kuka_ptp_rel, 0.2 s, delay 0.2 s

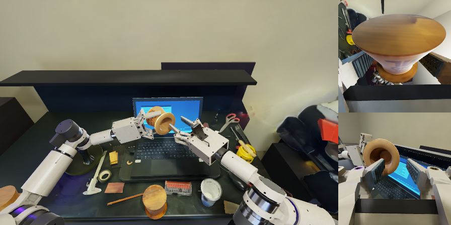R joints 150 -92 21 101 -15 -58 -132, 563 -42 318, 81 58 -11, 59 -80 14, 46. L joints -136 -105 103 -67 -92 62 -10, 590 13 309, 14 -97 21, -3 20 98, 73. Base. Camera 168 -1 676, 79 -2 -61, -2 -100 0

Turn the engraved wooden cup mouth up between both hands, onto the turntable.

R: PTP_REL {A1 0.64, A2 -0.85, A3 -0.19, A4 -1.15, A5 -0.09, A6 -0.57, A7 0.00}
R: GRIP(45.0)
L: GRIP(29.9)
